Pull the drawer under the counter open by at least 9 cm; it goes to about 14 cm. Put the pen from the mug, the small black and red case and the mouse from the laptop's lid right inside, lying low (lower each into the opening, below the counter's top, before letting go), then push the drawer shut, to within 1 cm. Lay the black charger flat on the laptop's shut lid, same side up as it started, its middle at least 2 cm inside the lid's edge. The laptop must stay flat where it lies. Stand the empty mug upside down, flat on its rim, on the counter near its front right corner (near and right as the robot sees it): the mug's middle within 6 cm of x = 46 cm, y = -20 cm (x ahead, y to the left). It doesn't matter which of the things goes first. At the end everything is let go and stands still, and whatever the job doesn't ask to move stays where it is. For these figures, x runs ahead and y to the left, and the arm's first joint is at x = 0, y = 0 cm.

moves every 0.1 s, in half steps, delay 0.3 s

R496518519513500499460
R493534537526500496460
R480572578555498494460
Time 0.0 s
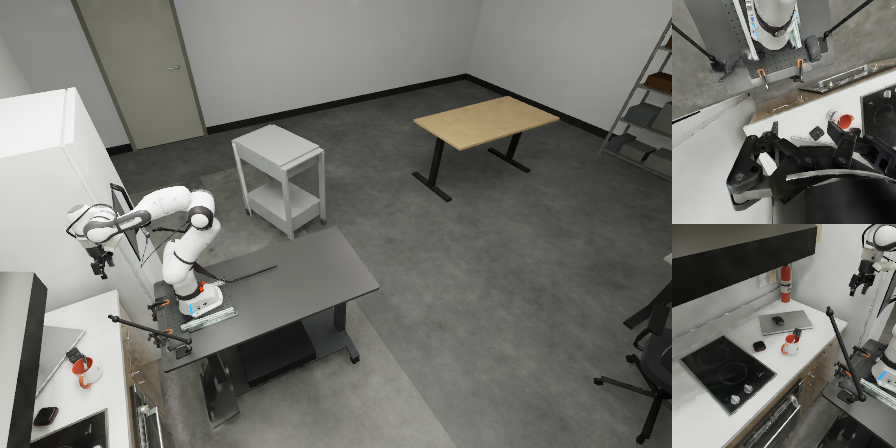C541 R241815525506599486516485402082e354746561

R469600610578498492460
R454614622594494494461
R444616624599488495470
R433604611599478501478
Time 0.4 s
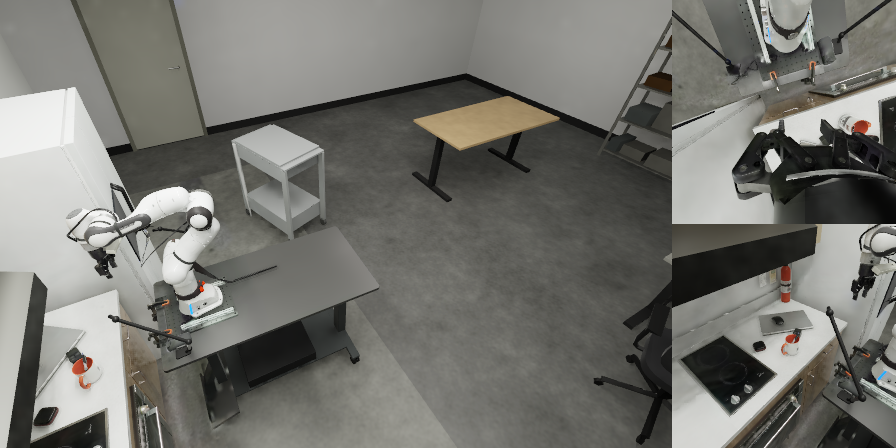C541 R241818530507600496517495402063e353745559

R424594598596468504487
R413586569587454510495
R408584546579444511500
R407590510566432511500
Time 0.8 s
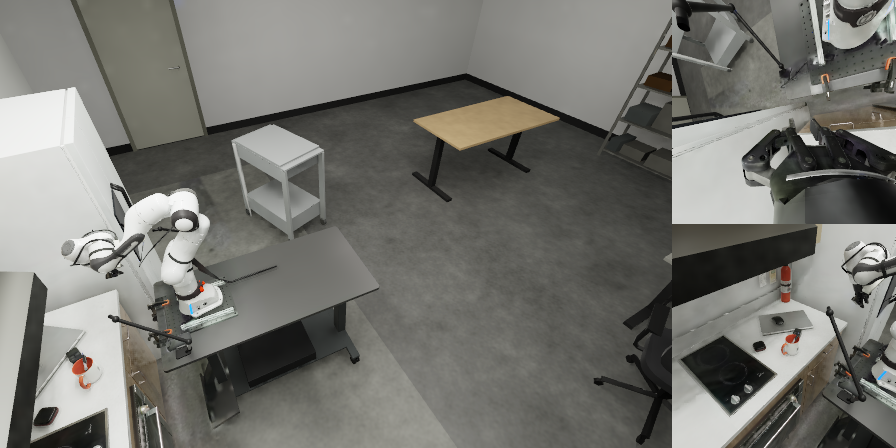C541 R234835552505585552525549416026e339737548

R410600483557424510500
R423616448545416506500
R433632425535412502500
R460650402519410495500
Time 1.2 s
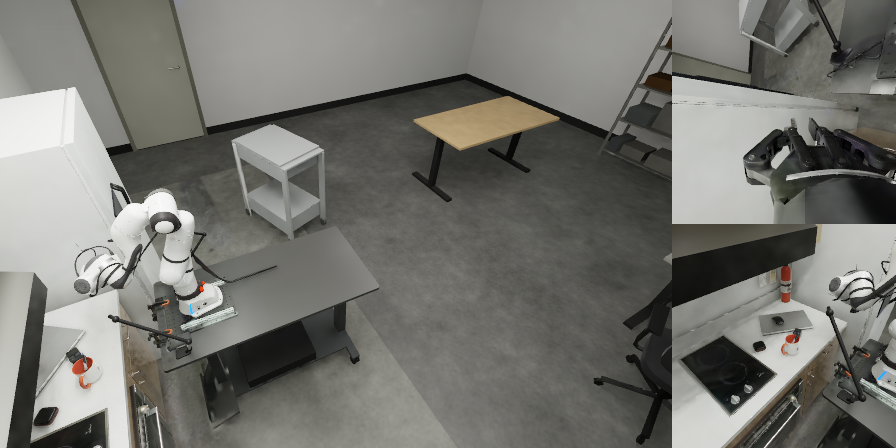C541 R223845560484558580538578451024e323732540

R483662389510412488500
R516666385501416480500
R539666383495420476500
R567660389489426472500
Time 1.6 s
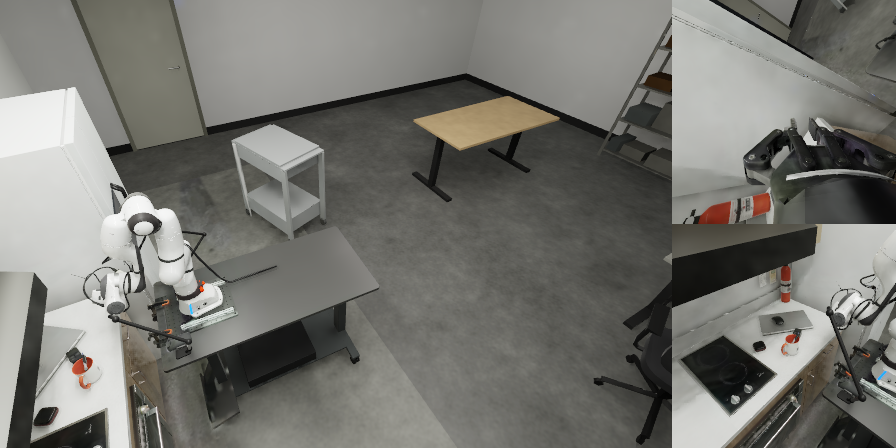C541 R212863550441538571551586496024e299733535

R589654396486430469500
R600648404485436467500
R603642411485442467500
R568630431488458475500
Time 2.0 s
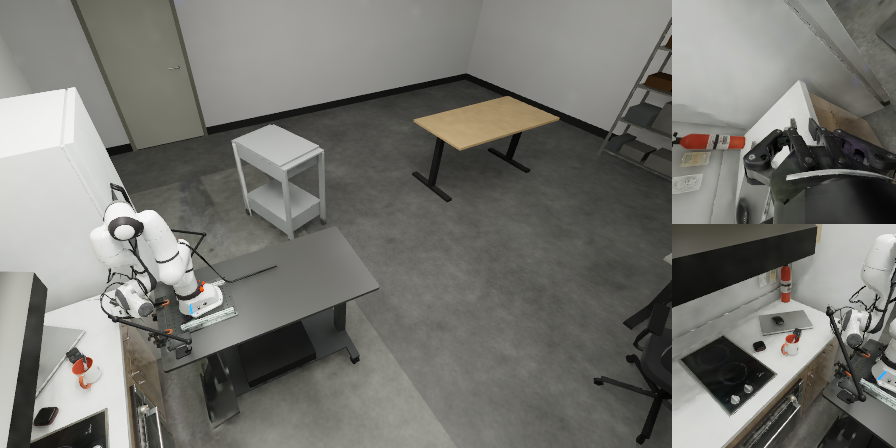C541 R218886533422548540559579519024e279739531

R532622449492474484500
R502598465495488491500
R486582473496496495500e420580469
R485556482e449558472
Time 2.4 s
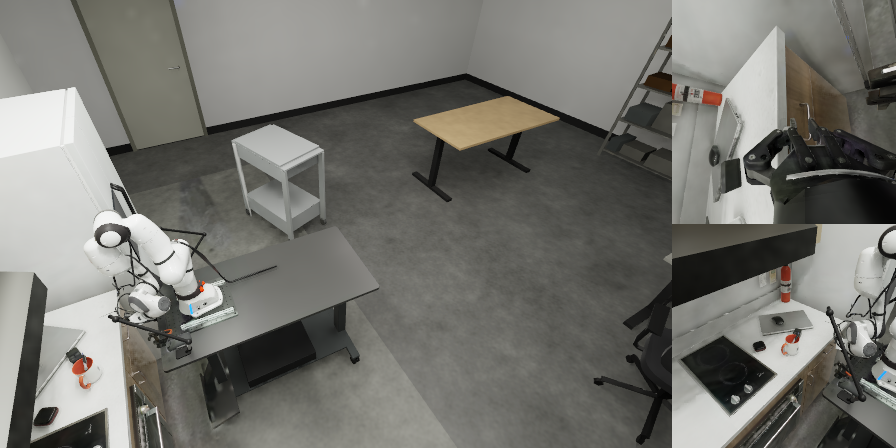C541 R231905521423562514563571533024e265747528

R487534488
R491518493
R492510495
R492506497
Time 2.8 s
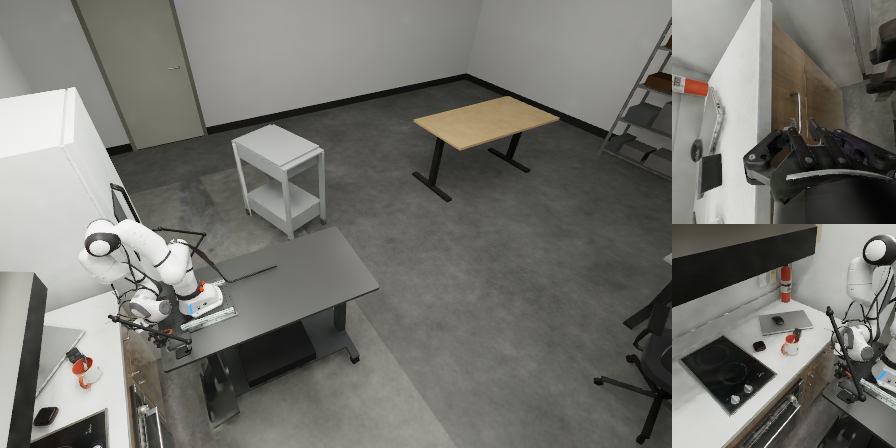C541 R231915518425566510565568534024e255756526

R495506498
R497504497
R497504499
hold
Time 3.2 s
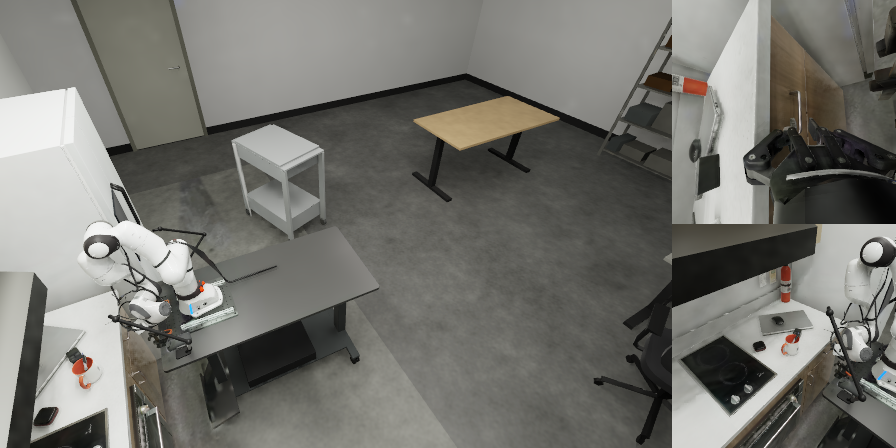C541 R231916517425565510564569534024e254758524

hold
hold
hold
hold
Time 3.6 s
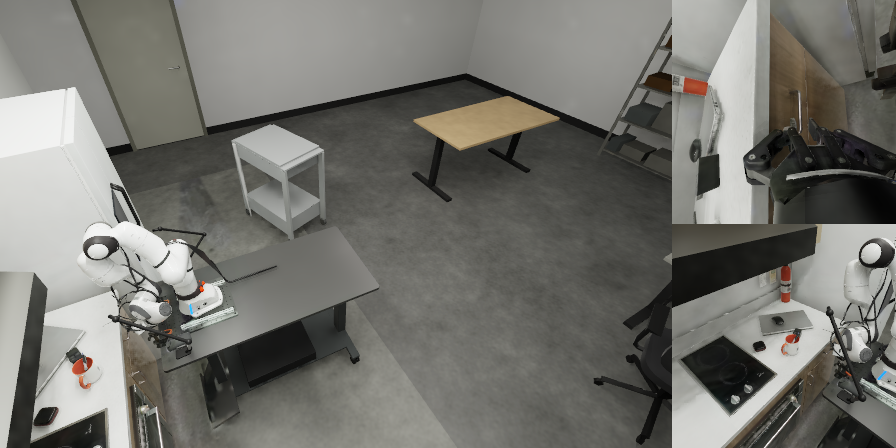C541 R230917517425565510564569533024e253759524

R494508502
R488520502
R478532504
R472544506
R468546506
R468544506
R472538504e479534489
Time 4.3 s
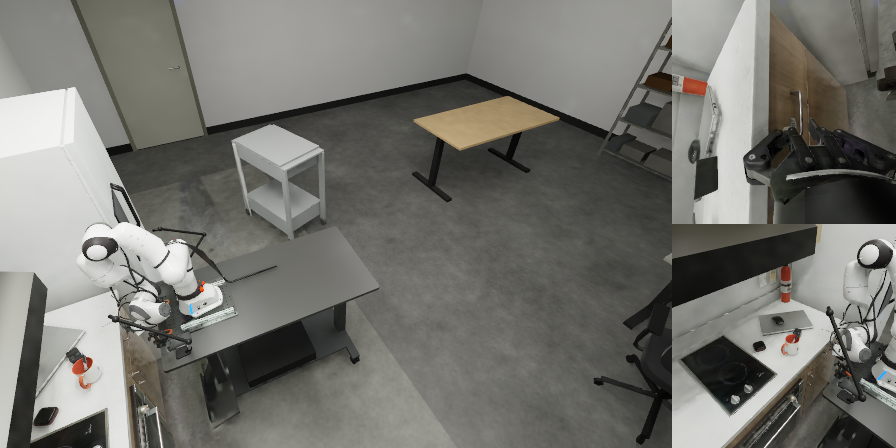C541 R228919517424565509563570534024e251761524

R475530503e484528487
R485520499
R493514494
R510510498503500490491
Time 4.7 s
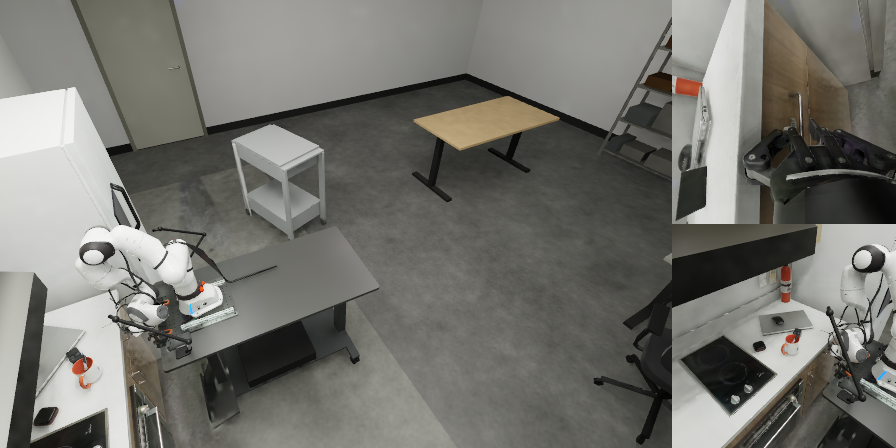C541 R224924518424565509563570533024e247766524

R521510505507500485491
R537508512512498474492
R548506518516498464500
R565508525516498458500
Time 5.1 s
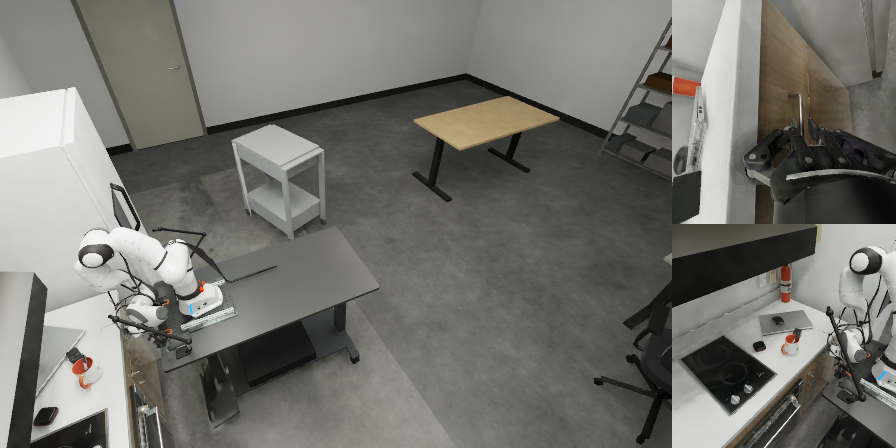C541 R222926519424564510563570534022e246768523

R578508530513496456500e527460520
R586508534505494457500
R591508538500492460500
R583508533500492466500
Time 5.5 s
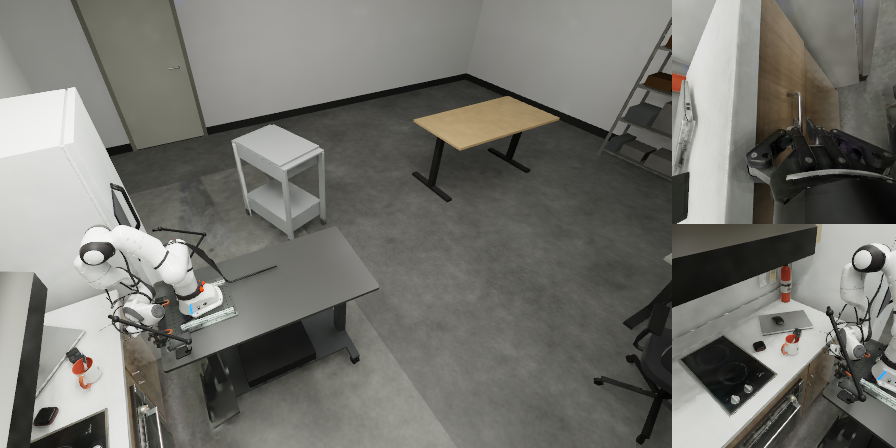C541 R224927519430570511568563538014e248765523

R573508528500494472500
R557506521502498478500
R547504516504498481500
R539502513504498483500
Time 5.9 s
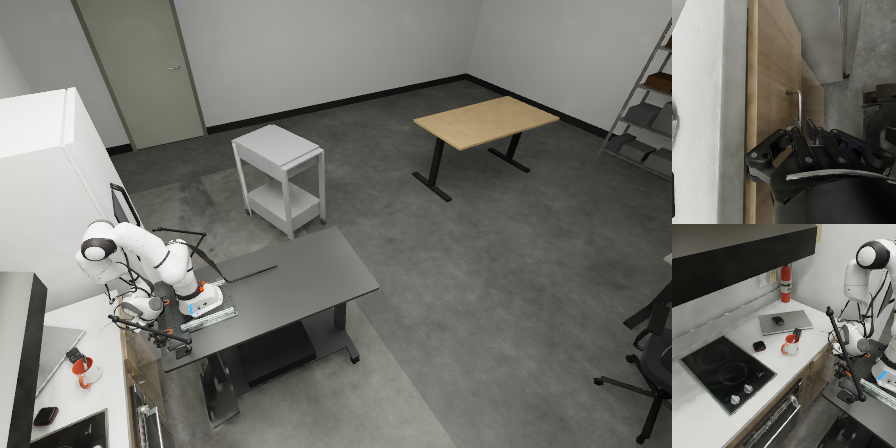C541 R231927523440579509575552541014e251760527

R534500511504498483500
R534500511504498483500
R534500511504498483500
R529500508503500486500
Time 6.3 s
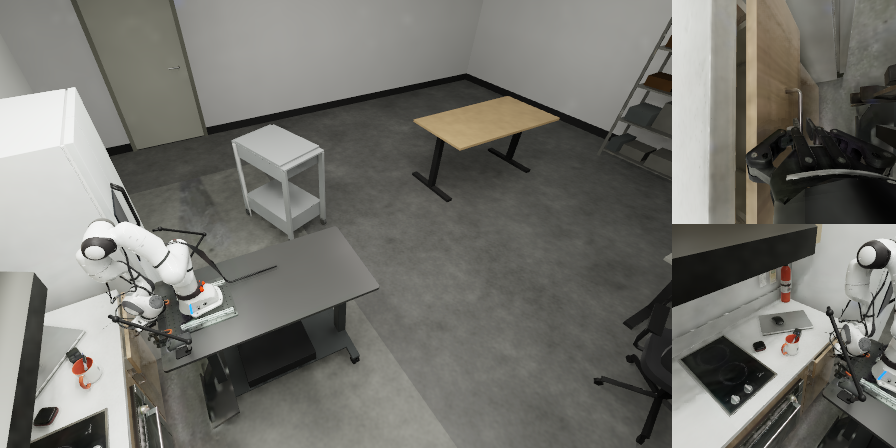C541 R233928524443582509577549541014e251760528

R524500506503500490500
R519498504503500492500
R516496503503500492500
R516490503502500493500
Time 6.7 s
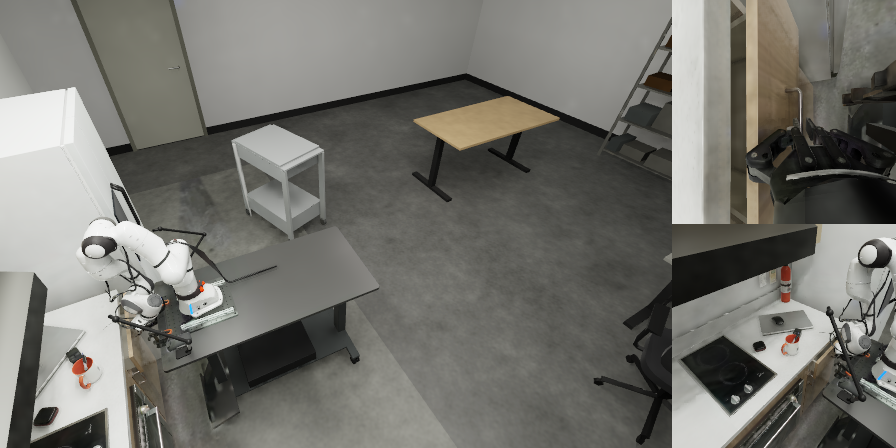C541 R236928525447584509579545542014e251759529

R513486499502500493500
R515480499501500491500
R517472500503500490500
R518464502505502490500
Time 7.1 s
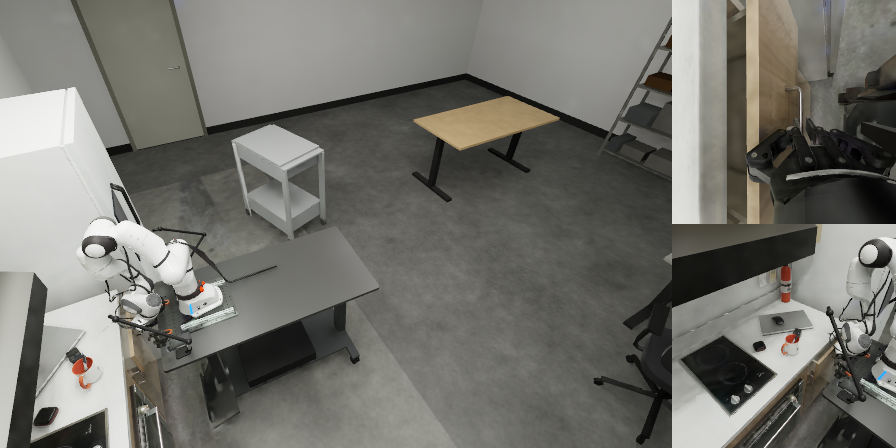C541 R237928525450586509580542543014e252759529

R519460504505502492500
R523446509504502494500
R526432512
R523408515495502510500
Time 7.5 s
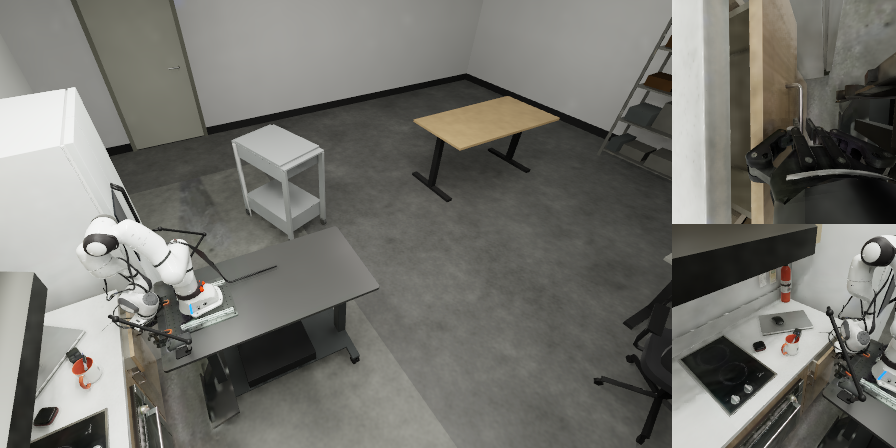C541 R239926524454588510582538544014e254756530

R518388514487500522500
R482392505484500530530
R448400492480500533530
R429422487484500530528
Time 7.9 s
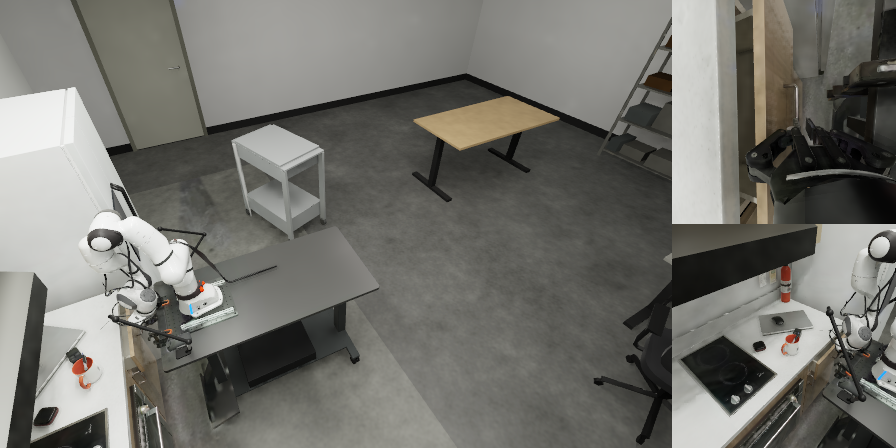C541 R243919524457590510583535544014e261749531

R429444482488500524520
R438462483490500519512
R448474481492500514500
R451480482492500512500
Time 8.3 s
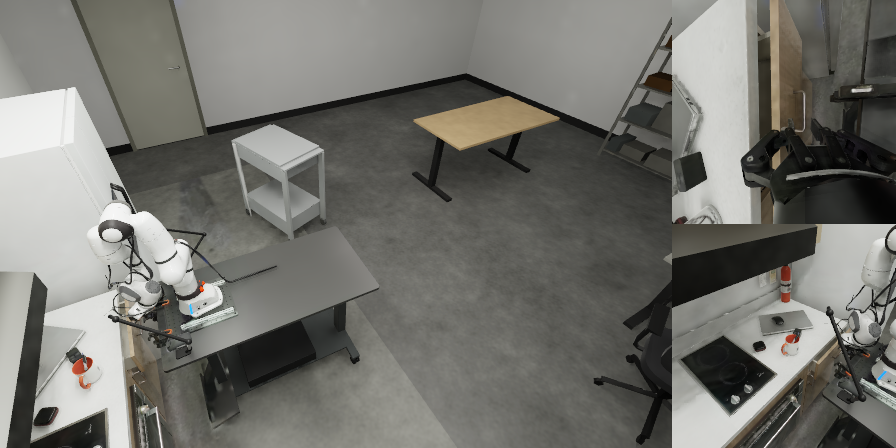C541 R240908525448586504579545542036e273741535

R452482482492500512500
R452484482492500512500
R452484482493502511500
R452484482493502511500
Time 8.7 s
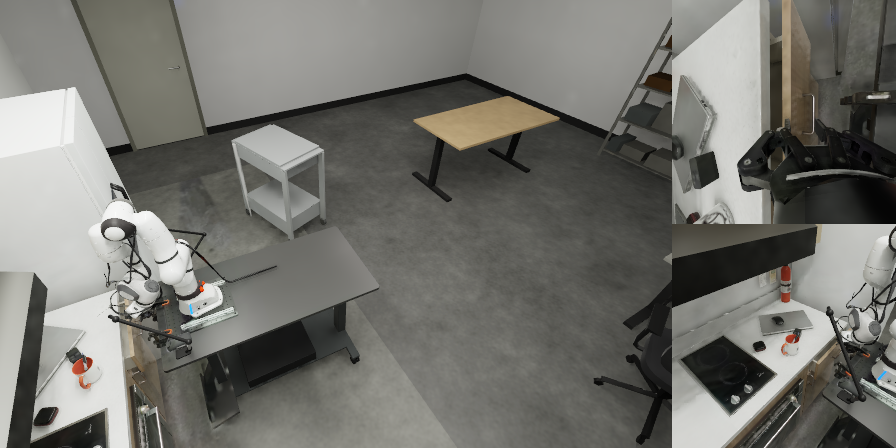C541 R236906525446584503577548541044e275740535

R457484482493500509500
R462486484493500509500
R467488487495500508500
R469488486494502507500
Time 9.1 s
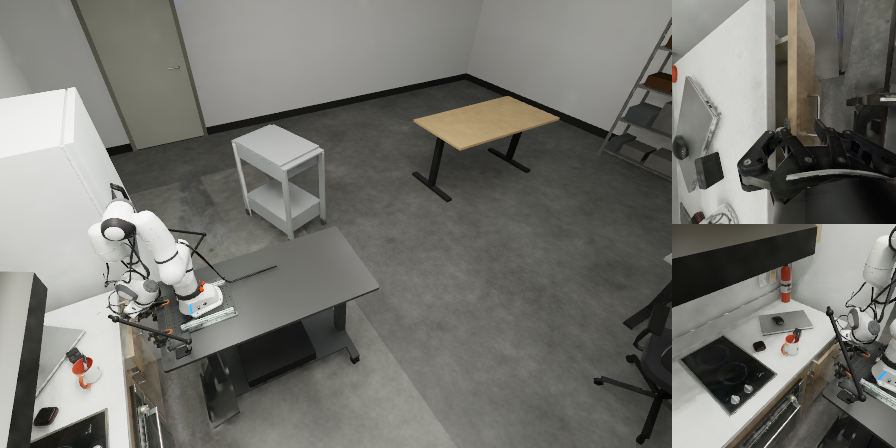C541 R233905524444583502576550541044e275740535

R471488485494502507500
R471488485494502507500
R476490488494500507500
R484492491496500506500
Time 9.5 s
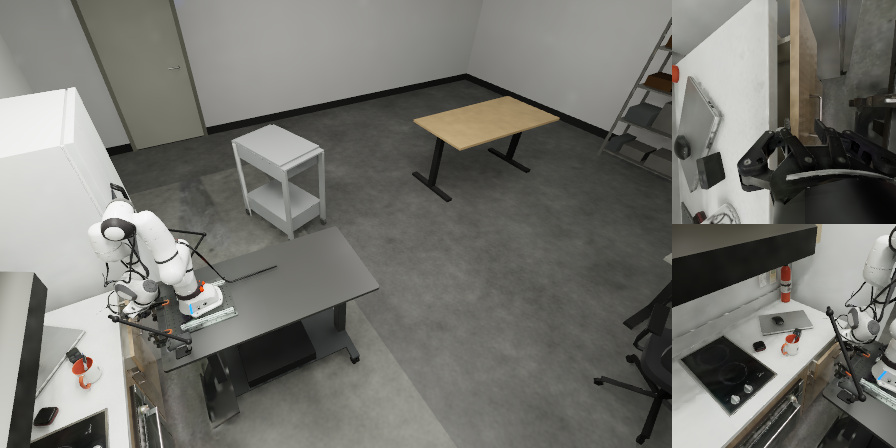C541 R232905524444583502576551541044e275740536

R492494497
R496496500
hold
hold
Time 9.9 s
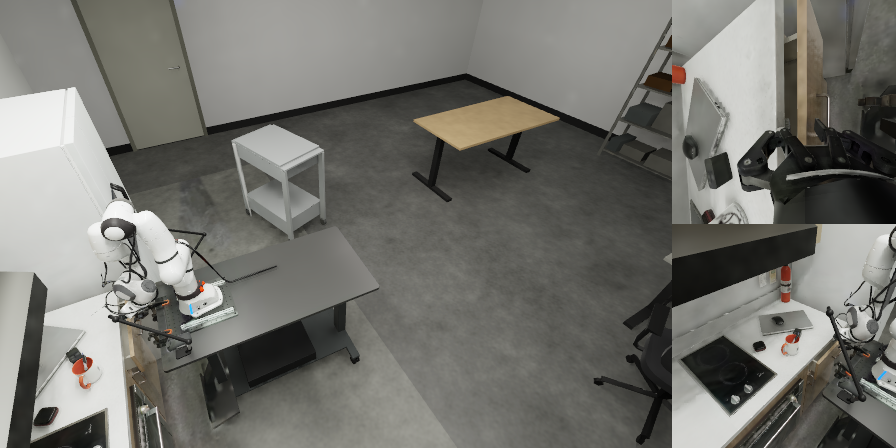C541 R229904522442581500575553539044e275740536

hold
hold
R503500503
R505502502
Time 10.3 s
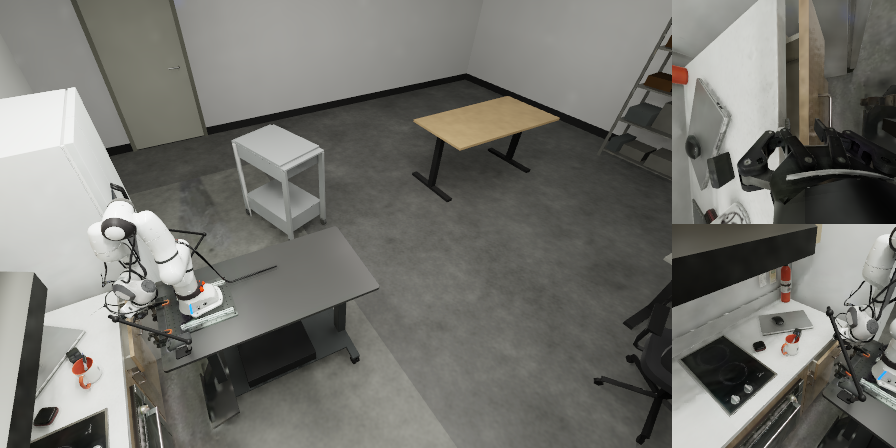C541 R229904522441581500574554539044e276740536

R505502502
hold
hold
hold
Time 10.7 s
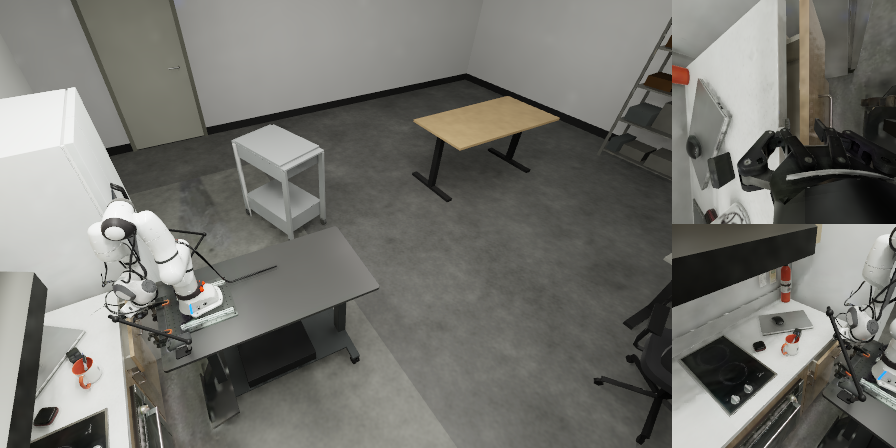C541 R229903522441581500574555539044e276740536

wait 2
R499502498
R499506498
R497514499
R497522499
R499534498
R501546497
